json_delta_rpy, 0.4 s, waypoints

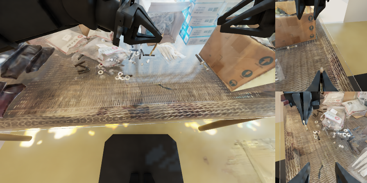R 453 -169 232, 22 86 -46, 96 -27 -5, 35. L 445 -21 206, -18 -93 -32, -98 18 3, 3. Base. Camera 219 26 332, 50 0 -86, 0 -100 0

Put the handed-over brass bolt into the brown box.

{"right": {"position": {"x": 0.0, "y": 40.0, "z": 0.0}, "rotation": {"roll": 8.2, "pitch": -4.6, "yaw": 2.0}}, "left": {"position": {"x": 0.0, "y": -12.0, "z": 24.0}, "rotation": {"roll": -10.6, "pitch": 1.6, "yaw": -0.2}, "grip": 0.00}, "base": {"forward": 0.0, "left": 0.0, "turn_left": 0.1}}
